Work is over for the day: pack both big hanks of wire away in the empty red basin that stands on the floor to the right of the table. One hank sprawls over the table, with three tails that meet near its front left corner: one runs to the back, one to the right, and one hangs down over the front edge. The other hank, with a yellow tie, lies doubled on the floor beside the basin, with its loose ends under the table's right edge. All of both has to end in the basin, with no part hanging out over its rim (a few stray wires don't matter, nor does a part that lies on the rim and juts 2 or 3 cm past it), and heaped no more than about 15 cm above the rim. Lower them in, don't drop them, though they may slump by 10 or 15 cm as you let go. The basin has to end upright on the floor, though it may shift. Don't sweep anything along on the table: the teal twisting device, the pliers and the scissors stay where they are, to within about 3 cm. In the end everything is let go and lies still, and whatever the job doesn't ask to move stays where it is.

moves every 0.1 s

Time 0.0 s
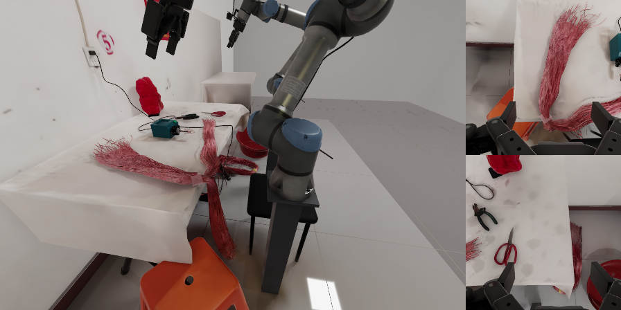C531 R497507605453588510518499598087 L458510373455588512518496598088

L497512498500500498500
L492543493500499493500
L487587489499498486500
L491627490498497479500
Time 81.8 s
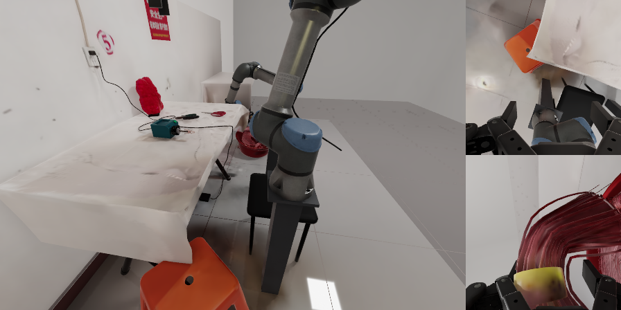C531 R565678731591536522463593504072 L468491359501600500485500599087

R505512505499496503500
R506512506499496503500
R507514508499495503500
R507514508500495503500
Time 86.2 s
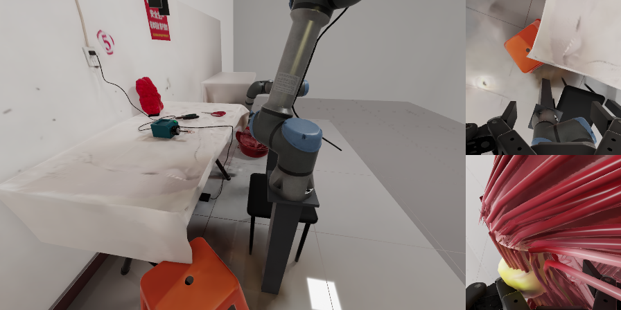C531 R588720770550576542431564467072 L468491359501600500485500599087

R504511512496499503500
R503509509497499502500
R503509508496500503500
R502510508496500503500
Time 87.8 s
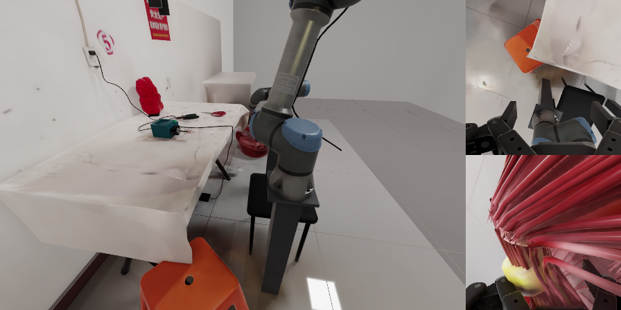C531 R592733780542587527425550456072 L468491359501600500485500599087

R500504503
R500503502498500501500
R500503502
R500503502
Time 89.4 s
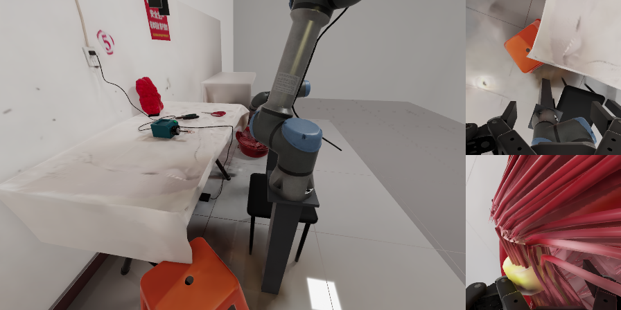C531 R593737782539589521424545453072 L468491359501600500485500599087

hold
hold
hold
R497490499
R494480497
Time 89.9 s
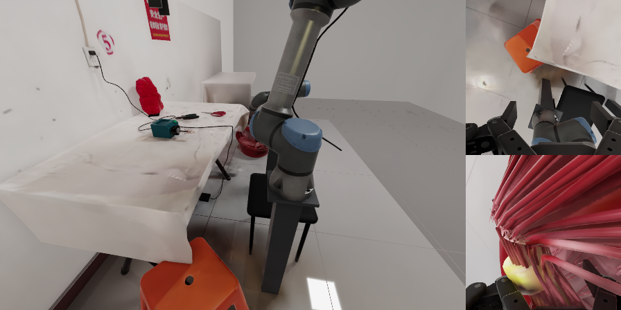C531 R593736781540589521424545453072 L468491359501600500485500599087

R489465496500500500507
R485456497500500500507
R483446494500500501514
R483441492499499501507
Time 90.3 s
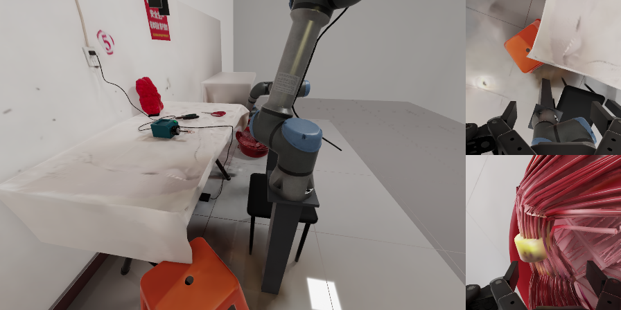C531 R588721778539590520424544452083 L468491359501600500485500599087

R485438490498497503508
R487438489497494504500
R490437487496492506500
R492437486495491506500
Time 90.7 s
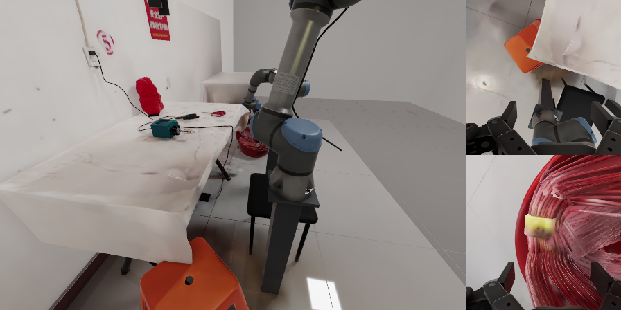C531 R584699773533593519426538445087 L468491359501600500485500599087

R494437485494490507500
R494439484494490507500
R494439483494490507500
R494439483494490507500
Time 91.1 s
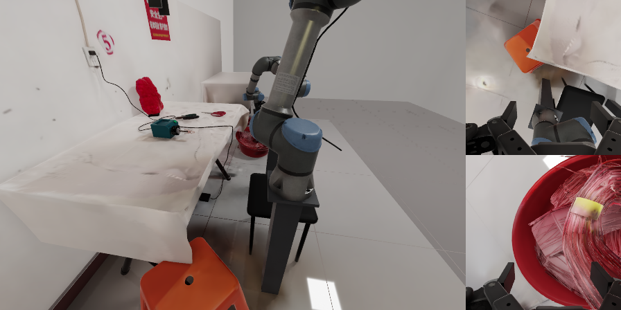C531 R582681768524596515430528435087 L468491359501600500485500599087

R495439483493490507500
R495439483493490508500
R494439483494490507500
R494439482494489507500
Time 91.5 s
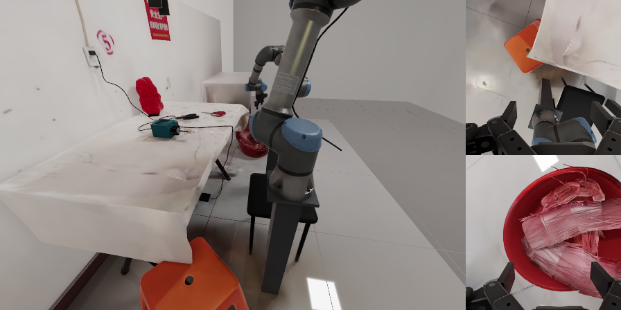C531 R580657761512599508438514423087 L468491359501600500485500599087

R495440483494490507500
R495441483493490507500
R496449485495492506500
R496455487496492505500
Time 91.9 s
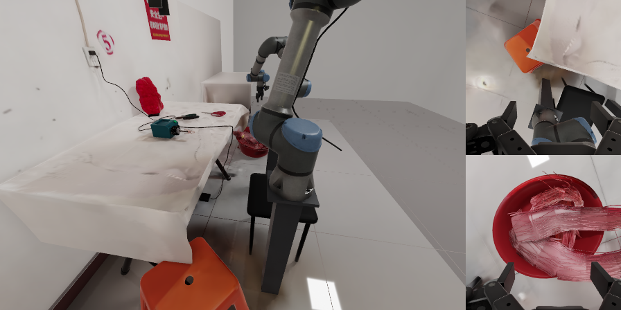C531 R578637755504600502447504415087 L468491359501600500485500599087

R498468491497495504500
R498475493497496503500
R499488497
R500493500
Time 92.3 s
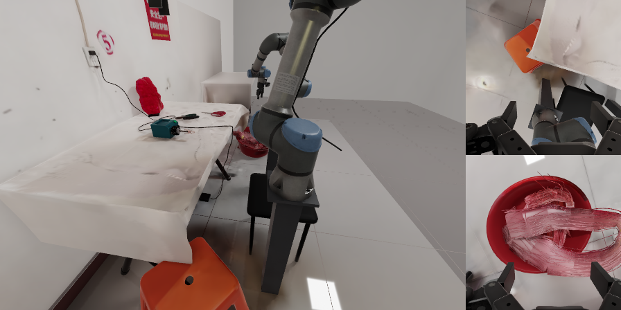C531 R577630752500600499450499413087 L468491359501600500485500599087

R500498501
hold
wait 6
R490508496
R465529484
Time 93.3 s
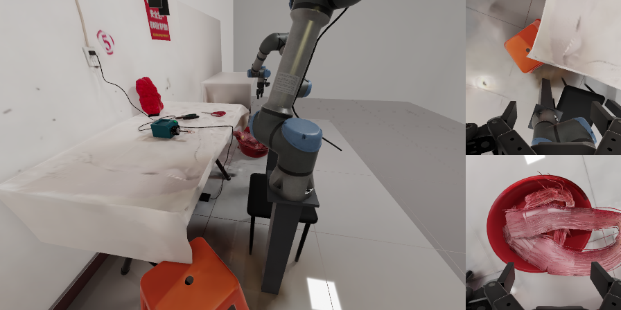C531 R575630752500600499450499413087 L468491359501600500485500599087

R436553466
R421568449
R428562446
R451544458501500500500
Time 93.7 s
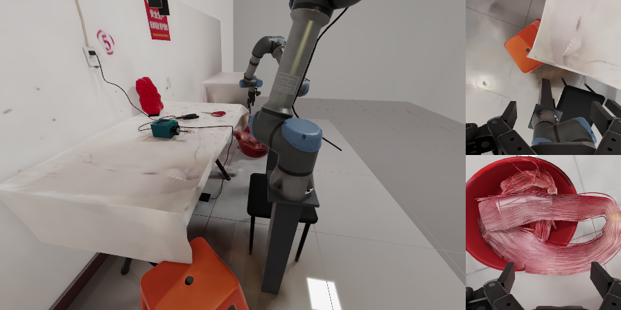C531 R550651736500600499450500413087 L468491359501600500485500599087

R477522478
R494508493
R500502499
R501502499
R501502499
R501502499
hold
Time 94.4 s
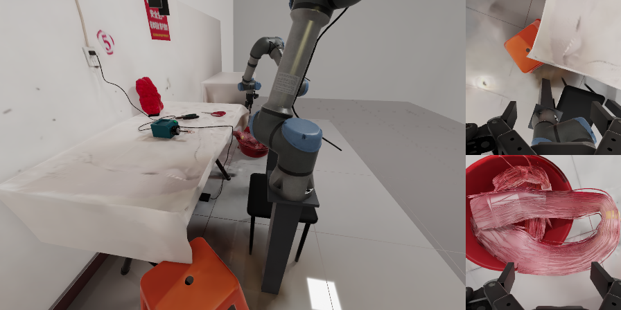C531 R547654732500600500450500413087 L468491359501600500485500599087

hold
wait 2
R497508496499500501500
R491529483497500505500
R482556463494501511500
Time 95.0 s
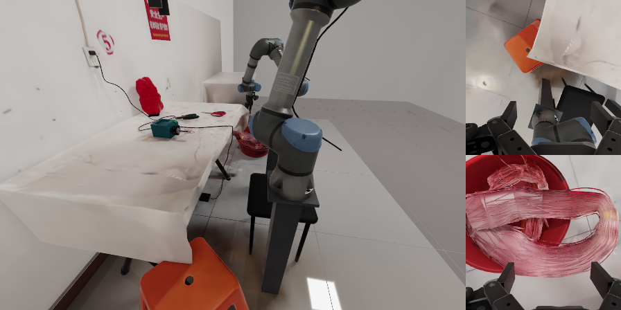C531 R546658730499600499450499413087 L468491359501600500485500599087

R477576443492501515500
R476583428490502517500
R478577420490502518500
R483564421490502517500
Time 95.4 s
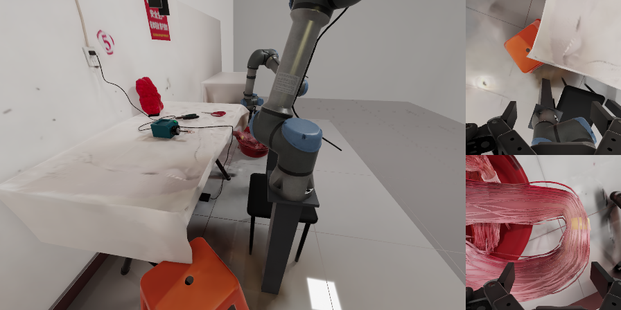C531 R537688703476596487451476416087 L468491359501600500485500599087

R488546432492501514500
R493528455494501509500
R496512479497501504500
R498503495
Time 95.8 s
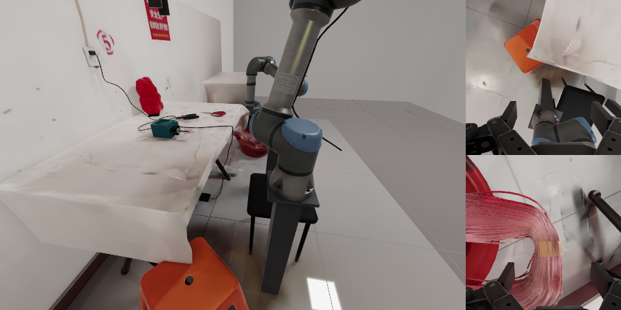C531 R535698688466592481453466418087 L468491359501600500485500599087

hold
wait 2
R497505500
R494510499
R492514499
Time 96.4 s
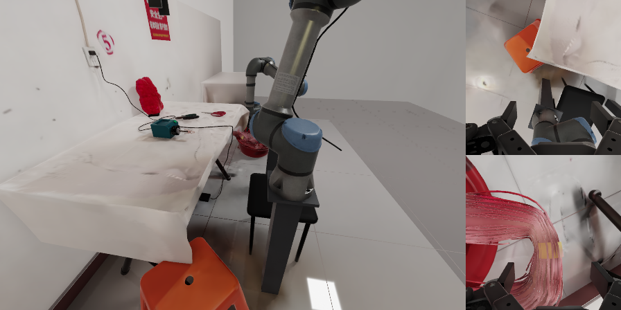C531 R534700688466592481453466419087 L468491359501600500485500599087

R494509500
R494510500501499500495
R494511500501499501495
R492515499
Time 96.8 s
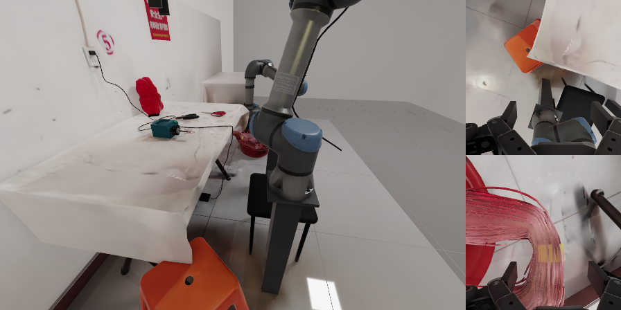C531 R532704687466592481454466418082 L468491359501600500485500599087

R494511500
R493510499
R494510499
R493512499
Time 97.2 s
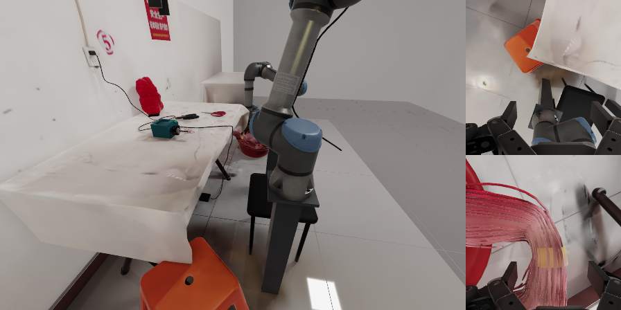C531 R530708687466592481454466418082 L468491359501600500485500599087

R494511500
R495507500
R495506500500500500495
R495506500500500500495
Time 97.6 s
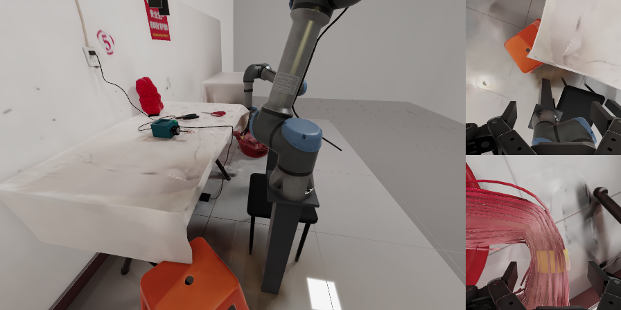C531 R528712686466592481454466418080 L468491359501600500485500599087

R495508500500500500495
R496507500
R496506500
R496505500
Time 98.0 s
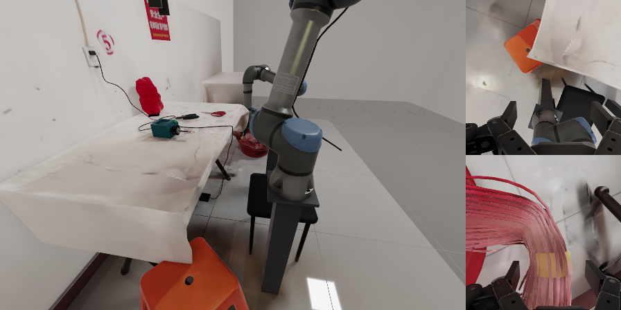C531 R527714686466592481454466418077 L468491359501600500485500599087

R497505500
R497504501
R498503501
R498502501
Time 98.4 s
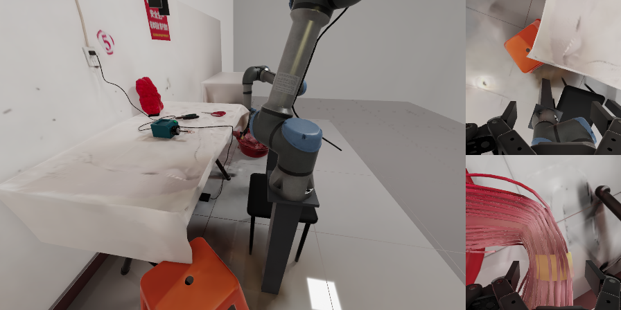C531 R526715686466592481454466418077 L468491359501600500485500599087

R498503500
R497503501
R497503501
R498502501
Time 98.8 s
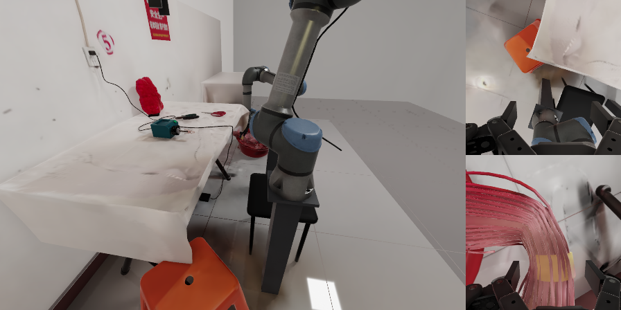C531 R525716686466592481454466418077 L468491359501600500485500599087

R498502500
R498502500
R498502501
R498503501
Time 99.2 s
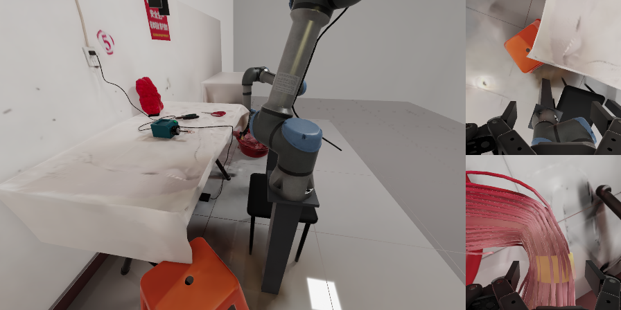C531 R525717686466592481454466418077 L468491359501600500485500599087

R498503501
R498503500
R498502501
R498502501
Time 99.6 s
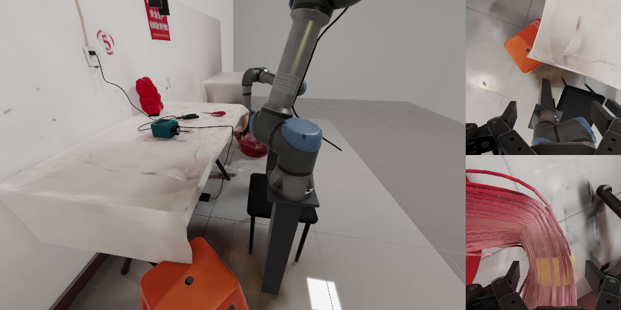C531 R525718686466592481454466418077 L468491359501600500485500599087

R498501501
hold
hold
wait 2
R500500501500500500460
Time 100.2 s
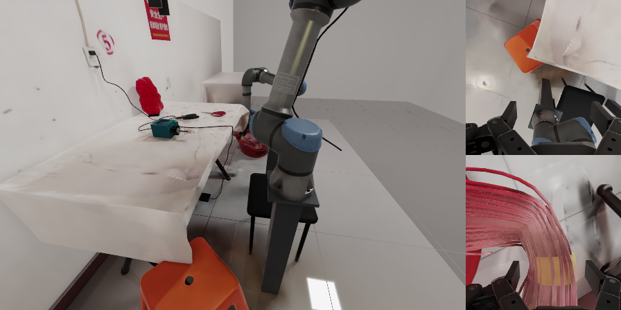C531 R524719686466592481454466418077 L468491359501600500485500599087

R500500500500500500460
R500500500500500500460
R500500499500500500460
R500500499500500500460
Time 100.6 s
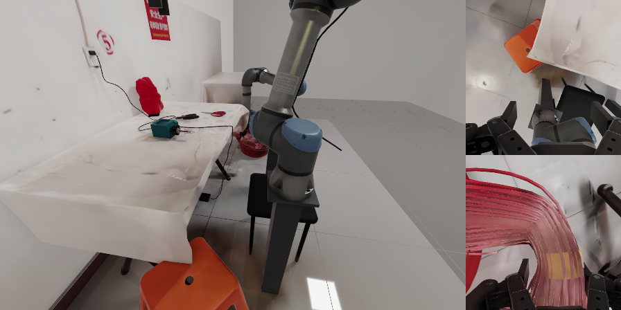C531 R524719686466592481454466418057 L468491359501600500485500599087

R500500499500500500460
R500500499500500500460
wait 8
R505499498499499500490
R511497496498498500490
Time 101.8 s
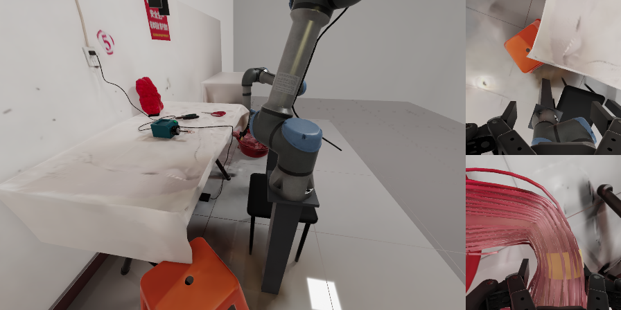C531 R525719685466592480455466418056 L468491359501600500485500599087

R516496494498497500490
R511495498
R510495499499498500490
R510494499499497500490
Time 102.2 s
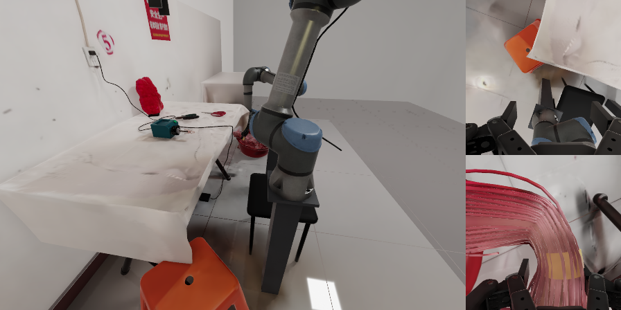C531 R530718683467592477457464417056 L468491359501600500485500599087

R514494497498496500490
R515494497499497501490
R515494497499497501490
R512494498499498500490
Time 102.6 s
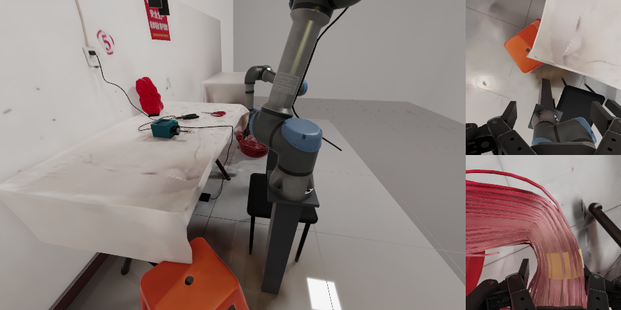C531 R535716681467591474461462416056 L468491359501600500485500599087

R511493500498497500490
R513492501497497500490
R516491502497497501490
R515490502497497500490
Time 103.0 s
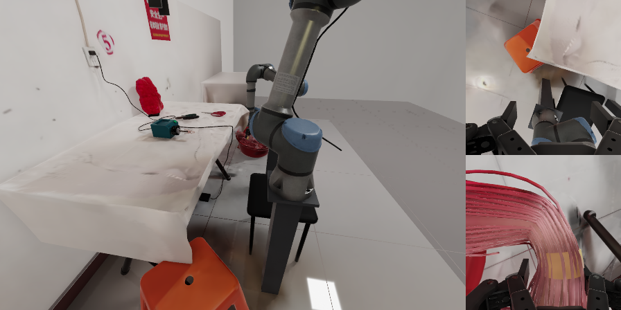C531 R540714680468590469464459417056 L468491359501600500485500599087

R515490503497498500490
R515490503496497500490
R515491503496497501490
R509494503
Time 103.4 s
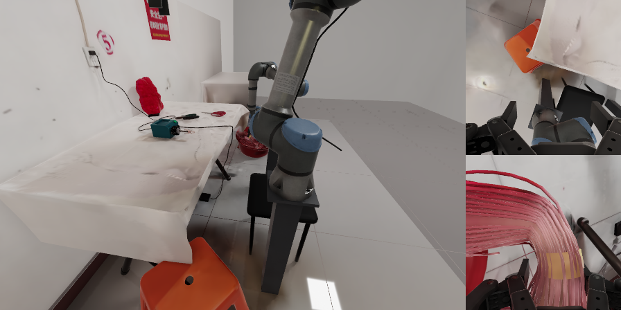C531 R544711680469588464466455417056 L468491359501600500485500599087

R517484513493497501490
R526473523487496501490
R526472527487496501490
R516483521492498501490
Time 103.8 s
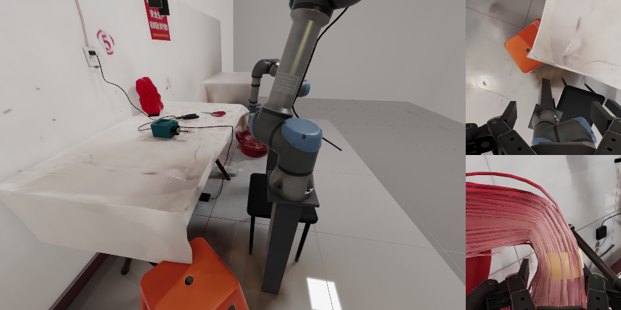C531 R552704686470582451471443423056 L468491359501600500485500599087

R508492516496499501490
R509492517496499501490
R509492516495499501490
R510492515495499501490
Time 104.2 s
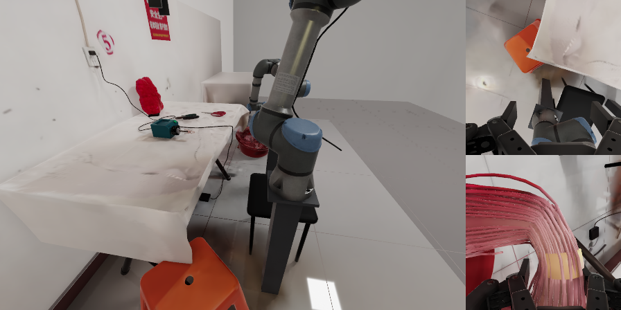C531 R555701691470578445472438427055 L468491359501600500485500599087

R509493515495499501490
R507495511
R506497512497500500490
R507498513497500500490
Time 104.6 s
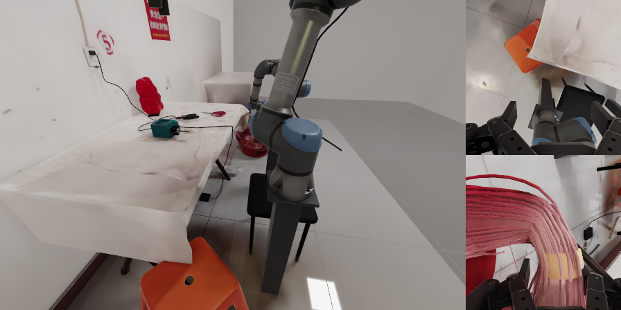C531 R557699694470575442474435429055 L468491359501600500485500599087

R508498517496499500490
R508498517497499501490
R507498516497499501490
R507498516497499501460
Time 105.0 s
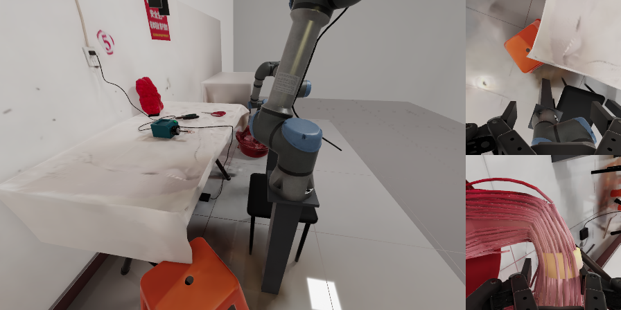C531 R560699700470572437475430433050 L468491359501600500485500599087

R506498514497499500460
R505499511498500500460
R504499509498500500460
R504499509498500501460
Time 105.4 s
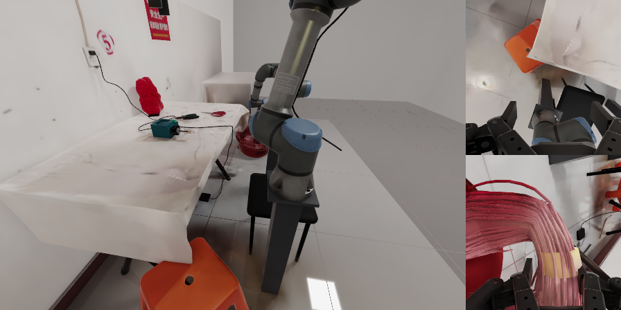C531 R561698703470569435475428435048 L468491359501600500485500599087

R505499511
R504499510498500501490
R504499509
R503499509498499500490
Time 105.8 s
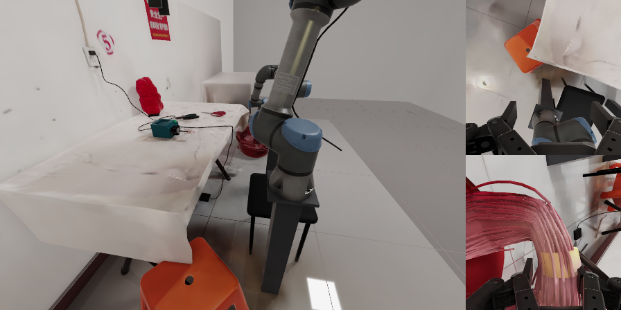C531 R562698706470567433476426437048 L468491359501600500485500599087

R503499508
R503500508
R503500506500500500490
R503500506
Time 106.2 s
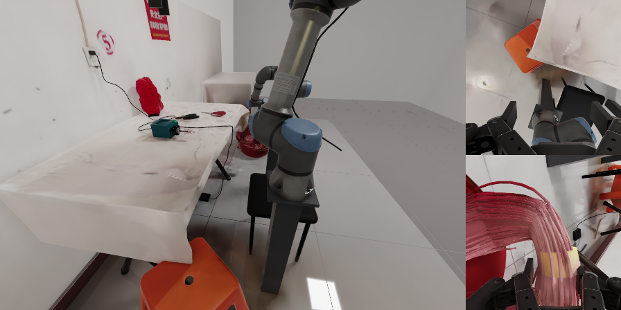C531 R563698708470567432476425438046 L468491359501600500485500599087

R503499506499500501490
R502499505
R502500504
R502500503
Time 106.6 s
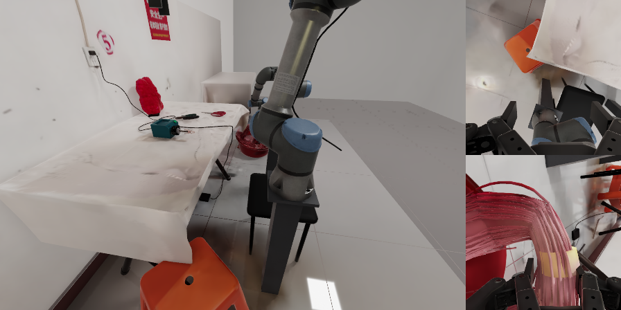C531 R564697709470566431477425439045 L468491359501600500485500599087

R502500504
R502499505499500500490
R502499505
R502500504
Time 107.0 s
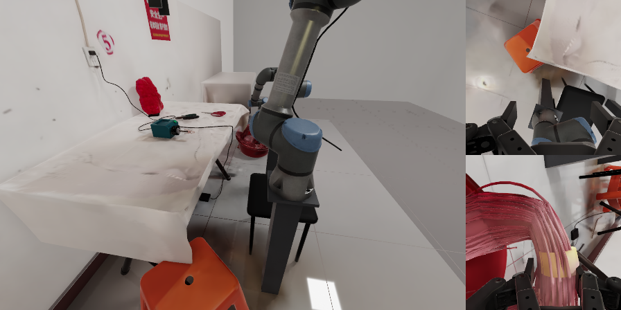C531 R564697710470565430477424439045 L468491359501600500485500599087

R502500504
R502500504
R502500504499499500490
R502500504
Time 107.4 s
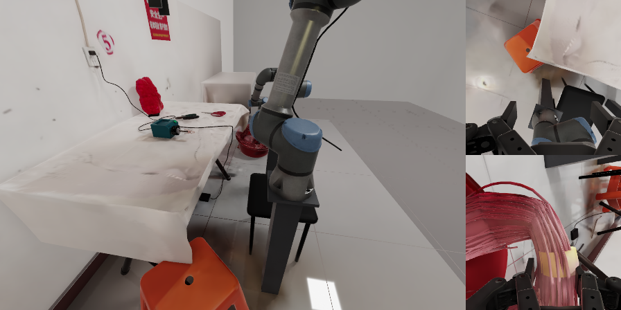C531 R564697711470565430477424440044 L468491359501600500485500599087

R503500504
R502499504
R502499503
R502500502
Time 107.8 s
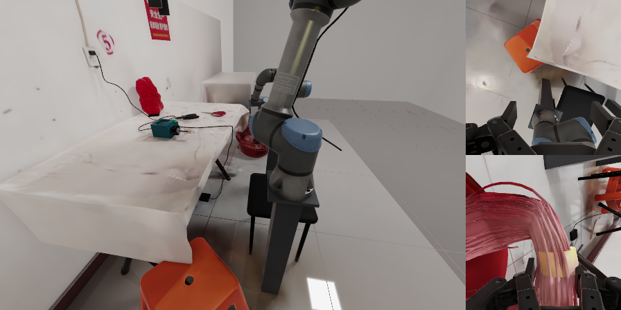C531 R564697712470564429477423440043 L468491359501600500485500599087

hold
hold
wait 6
R504501506501500500528
R507503511502501499528
